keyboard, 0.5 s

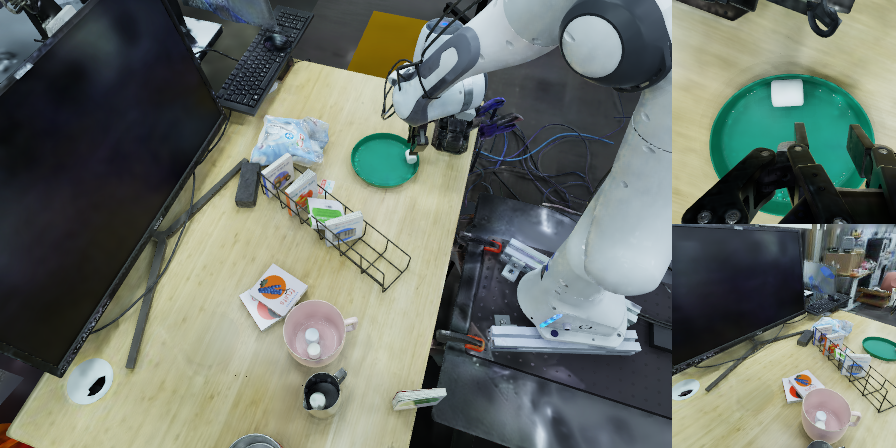R 195 873 764, -2 100 1, 4 1 -100, 36. Camera 972, 0 85 52, 100 0 0

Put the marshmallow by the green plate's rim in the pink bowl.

> d5 f11 w10 q2
